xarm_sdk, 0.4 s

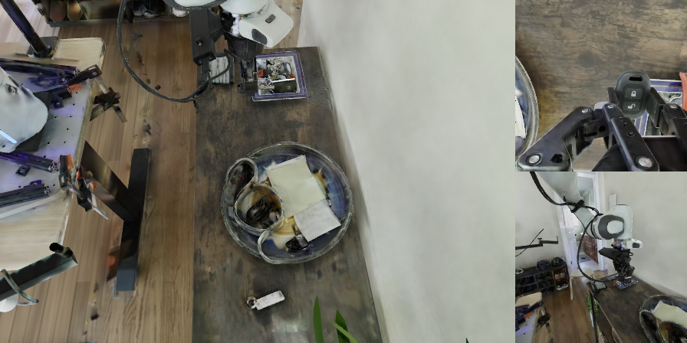R 577 -11 117, 2 -2 -100, -6 100 -2, 33. Camera 564 -526 700, 3 45 -89, 100 -6 0
arm.set_servo_cartesian([576.6, -10.8, 116.6, -178.7, 1.1, -176.5])
arm.set_gripper_position(315)

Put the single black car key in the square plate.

arm.set_servo_cartesian([651.1, 57.1, 114.0, -177.2, 0.9, -137.5])
arm.set_gripper_position(3)
